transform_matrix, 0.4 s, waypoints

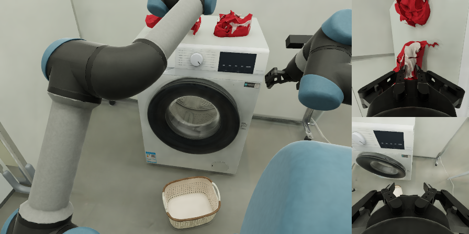R 525 -225 849, 57 4 -82, 8 -100 0, 85. L 911 166 977, 74 -6 -67, -67 5 -74, 25. Camera -126 26 1218, 76 12 -64, 15 -99 0
right matrix: 0.816 0.079 0.573 0.525 0.066 -0.997 0.042 -0.225 0.574 0.004 -0.819 0.849; gripper: 0.085
left matrix: -0.080 -0.668 0.740 0.911 -0.997 0.053 -0.061 0.166 0.002 -0.742 -0.670 0.977; gripper: 0.025

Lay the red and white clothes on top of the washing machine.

right matrix: 0.817 0.078 0.571 0.524 0.066 -0.997 0.042 -0.224 0.573 0.003 -0.820 0.848
left matrix: -0.076 -0.682 0.727 0.914 -0.997 0.052 -0.056 0.165 0.000 -0.729 -0.684 0.961; gripper: 0.065
